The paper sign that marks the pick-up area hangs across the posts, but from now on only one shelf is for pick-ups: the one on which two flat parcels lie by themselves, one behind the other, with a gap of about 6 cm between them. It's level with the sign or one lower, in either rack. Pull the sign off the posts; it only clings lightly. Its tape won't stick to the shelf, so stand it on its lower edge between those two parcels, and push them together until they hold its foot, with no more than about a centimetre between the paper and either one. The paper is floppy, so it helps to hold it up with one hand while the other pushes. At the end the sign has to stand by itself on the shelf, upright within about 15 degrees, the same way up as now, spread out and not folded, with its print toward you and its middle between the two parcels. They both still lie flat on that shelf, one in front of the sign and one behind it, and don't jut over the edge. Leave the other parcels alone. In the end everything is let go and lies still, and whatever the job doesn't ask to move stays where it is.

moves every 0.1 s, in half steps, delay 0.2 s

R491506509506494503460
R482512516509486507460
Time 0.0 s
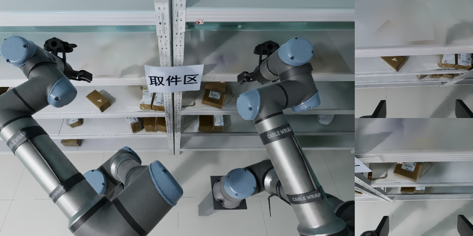C560 R579661386499590543600500501087 L401656383500588547600501499088

R471520531517476512460
R460526540523468514490
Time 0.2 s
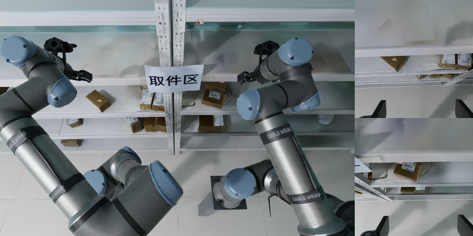C560 R579661387499590544600500501087 L401656383500588547600501499088

R444536555532456521462
R433544568540446526476
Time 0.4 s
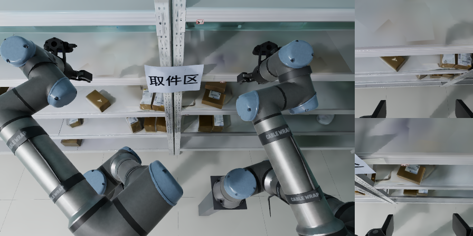C560 R577662388495589546600503506071 L401656383500588547600501499088

R422552579547438529490
R415556584551432531492
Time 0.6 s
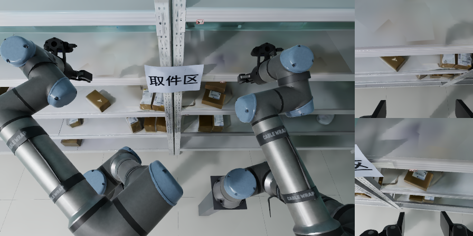C560 R574664391488585551599506514048 L401656383500588547600501499088

R413556586555428534500
R411558586555426534500
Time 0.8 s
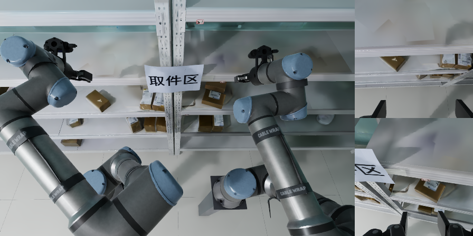C560 R569667396476579556596510527041 L401656383500588547600501499088

R411558584557426534500
R412558582557426534500
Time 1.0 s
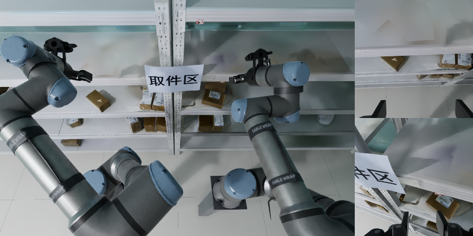C560 R564671402462571559590513542040 L401656383500588547600501499088

R414558580555428534500
R416558578555428534500
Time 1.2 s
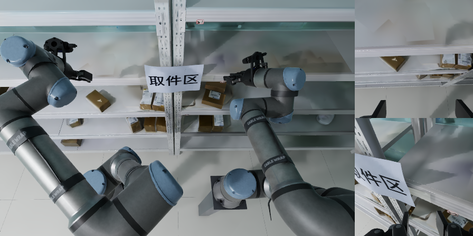C560 R558674408448561560581514557040 L401656383500588547600501499088

R423554571549434531500
R429550563545440529500
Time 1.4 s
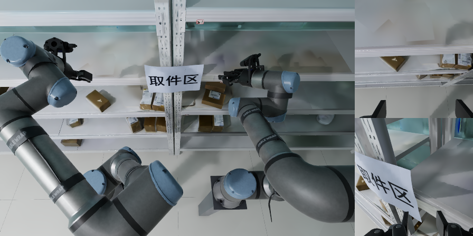C560 R553677413435550557570512570040 L401656383500588547600501499088

R445542551538452524500
R456534540530462519500
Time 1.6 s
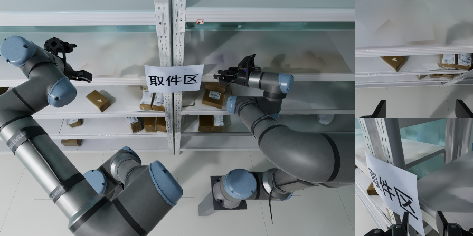C560 R547681418424539551559508581040 L401656383500588547600501499088

R467528533525470515500
R471524527521474512500
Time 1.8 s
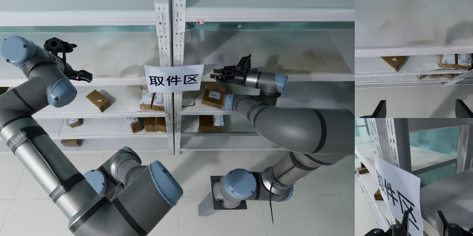C560 R544683421416531546549504587040 L401656383500588547600501499088

R480516520513482507500
R487510513510488505500
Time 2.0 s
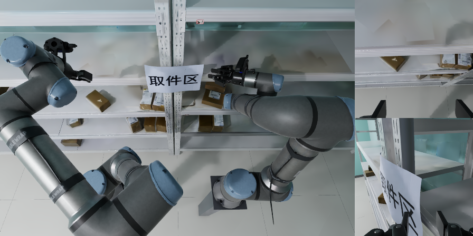C560 R541685423413525541543501590040 L401656383500588547600501499088

R493506507506492503500
R496502504
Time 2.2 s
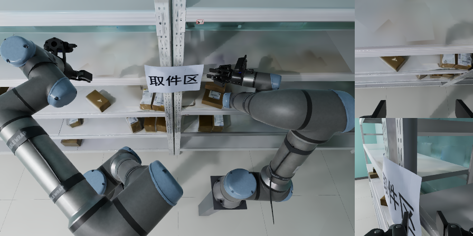C560 R540686424410522538539499592040 L401656383500588547600501499088

hold
hold
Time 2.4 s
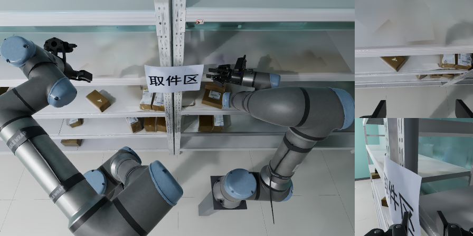C560 R539687425410521537537498593040 L401656383500588547600501499088

hold
hold
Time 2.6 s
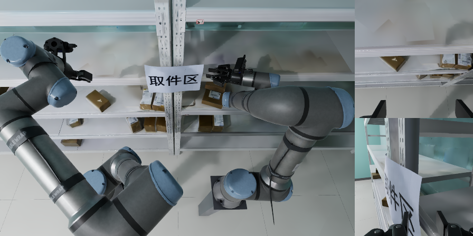C560 R539687425409521536537497593040 L401656383500588547600501499088

hold
hold
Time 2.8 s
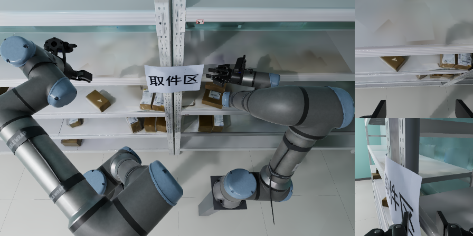C560 R539687425409521536536497593040 L401656383500588547600501499088

hold
R492500501
R484502502
R461502506
R443504508
R435504510
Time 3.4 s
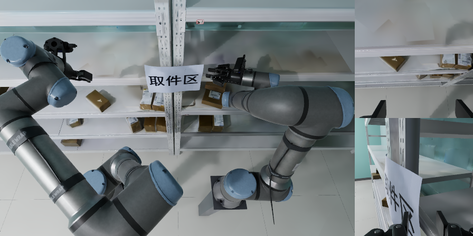C560 R538686425409521536536497593040 L401656383500588547600501499088

R433502509
R443502508
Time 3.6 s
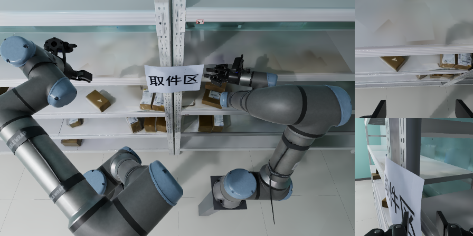C560 R536687426409521536536497593040 L401656383500588547600501499088

R455502506
R469502505498500500460
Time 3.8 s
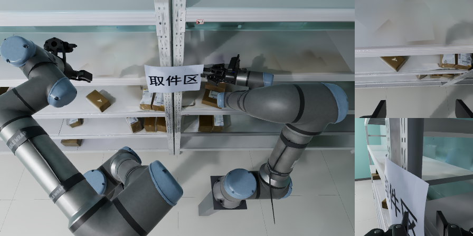C560 R531687426409521536536497593040 L401656383500588547600501499088

R482500502498500500460
R490500501500500500460
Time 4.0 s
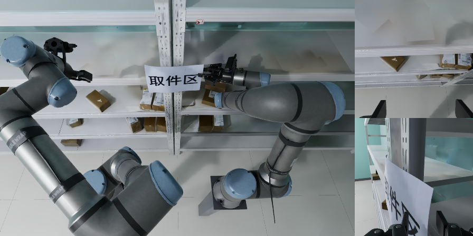C560 R529687427409521536536497593040 L401656383500588547600501499088

R494500501
R496500500500500500470
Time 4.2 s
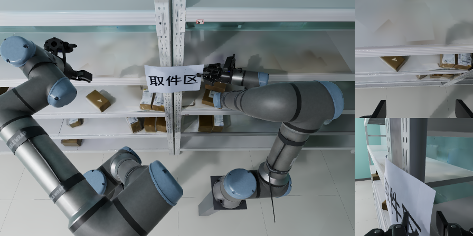C560 R527687427409521536536497593035 L401656383500588547600501499088

R498500500500500500484
hold
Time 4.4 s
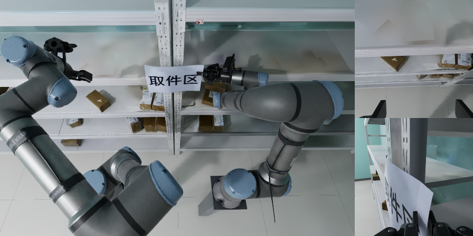C560 R527687427409521536536497593010 L401656383500588547600501499088

hold
hold
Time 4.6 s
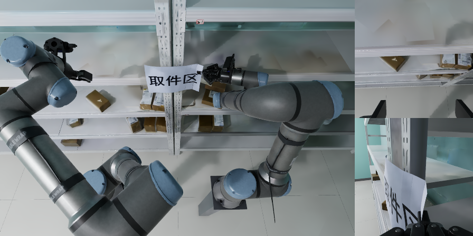C560 R527687427409521536536497593003 L401656383500588547600501499088

hold
hold
hold
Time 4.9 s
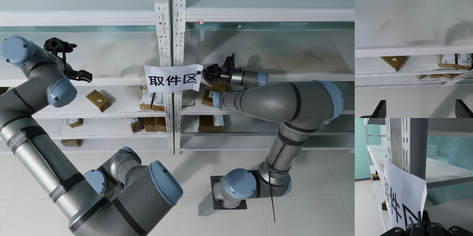C560 R527687427409521536536497593003 L401656383500588547600501499088

hold
hold
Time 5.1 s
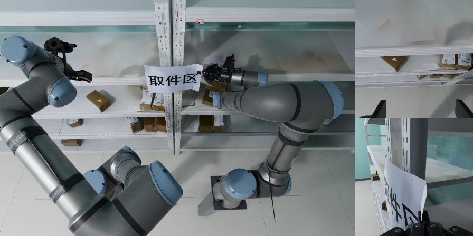C560 R527687427409521536536497593003 L401656383500588547600501499088

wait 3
R507498491500504500497
R516494479500506500497
R530490461500510500497
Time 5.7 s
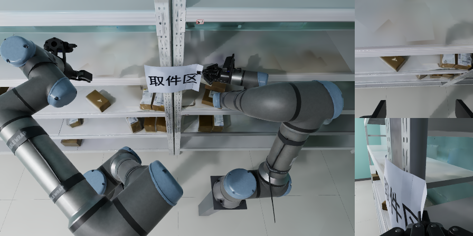C560 R527687427409521536536497593003 L401656383500588547600501499088

R544484446500514500497
R555482431500516500497
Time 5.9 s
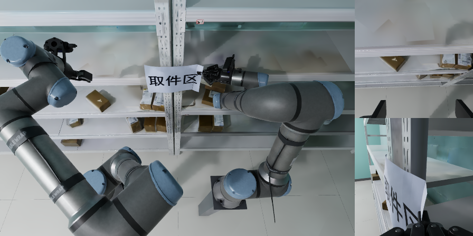C560 R527687426409521537537498593003 L401656383500588547600501499088

R562482422502518500497
R566488422502514500497
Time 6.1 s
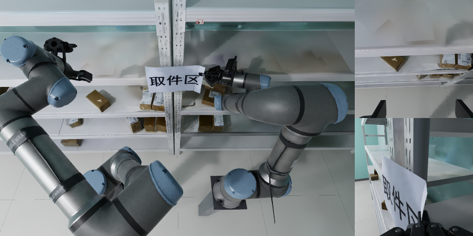C560 R530686423410521539540498592003 L401656383500588547600501499088

R568494424502512500497
R558498439500508500497
